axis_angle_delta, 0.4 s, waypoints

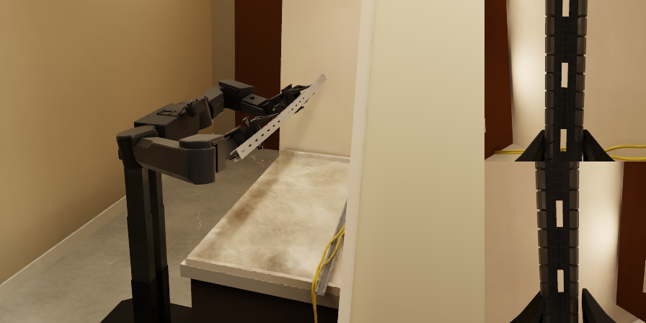R 506 -61 357, 82 26 50, -52 0 85, 26. L 507 350 358, 81 -30 50, 52 0 -85, 26. Base. Camera 944 -1593 805, -32 88 -34, 94 34 0

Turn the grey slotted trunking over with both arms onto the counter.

right position: 0.8 0.1 -0.7; rotation: 0.02 -1.00 -0.03 16.4; gripper: 0.0
left position: 0.9 0.4 -0.7; rotation: 0.00 -1.00 0.01 16.7; gripper: 0.0
base: 0.0 0.0 0.0
